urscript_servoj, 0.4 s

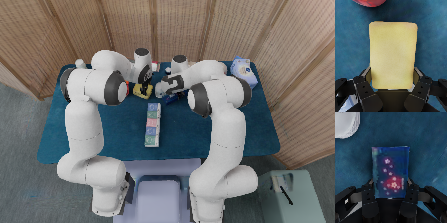R joints 10 35 9 -112 -9 145 32, 583 -56 25, -1 -1 -100, -80 -60 1, 49. L joints -3 29 -8 -117 6 145 -138, 587 137 52, 0 0 -100, 98 -21 0, 71. Camera -154 -42 1141, 48 3 -88, 8 -100 1
servoj([0.1808, 0.6089, 0.1517, -1.9472, -0.1564, 2.5391, 0.5661]) # right
rq_move(108) # right
servoj([-0.0441, 0.5121, -0.1400, -2.0355, 0.1131, 2.5368, -2.4097]) # left
rq_move(43) # left

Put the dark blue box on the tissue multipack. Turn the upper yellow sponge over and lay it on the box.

servoj([0.1724, 0.5727, 0.1522, -1.9618, -0.1477, 2.5192, 0.5506]) # right
rq_move(165) # right
servoj([-0.0498, 0.4826, -0.1374, -2.0297, 0.1040, 2.5042, -2.4136]) # left
rq_move(121) # left
